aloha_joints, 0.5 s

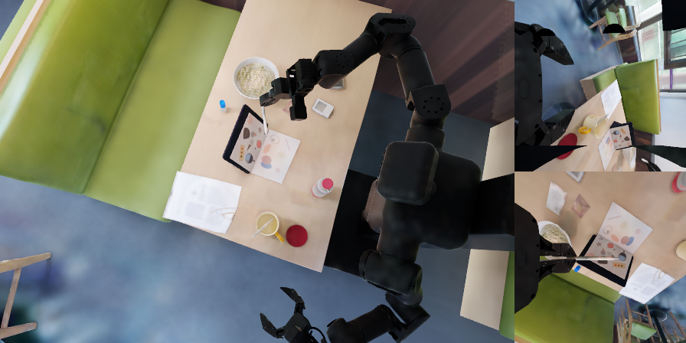R joints -73 -69 70 -127 15 32 76, 512 -231 244, 46 7 -89, 79 44 44, 5. L joints 34 9 61 -134 6 37 -74, 272 450 140, 76 -30 -57, -38 -92 -2, 108. Camera 382 257 1290, 7 -21 -98, -95 -31 0
[0.599, 0.163, 1.069, -2.338, 0.098, 0.642, -1.291, 1.00, -1.274, -1.210, 1.214, -2.220, 0.267, 0.555, 1.327, 0.05]

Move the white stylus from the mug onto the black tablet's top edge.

[0.599, 0.163, 1.069, -2.338, 0.098, 0.642, -1.291, 1.00, -1.259, -1.309, 1.203, -2.304, 0.264, 0.460, 1.262, 0.00]
